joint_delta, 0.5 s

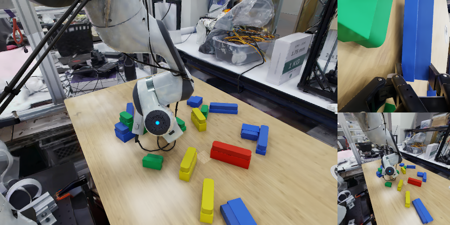R joints -8 36 20 -124 120 143 -64, 580 225 30, 48 71 -52, 46 30 83, 38. Camera 220 -395 524, 43 71 -56, 83 -55 -5

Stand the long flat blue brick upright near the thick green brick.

R492482497470498488498520
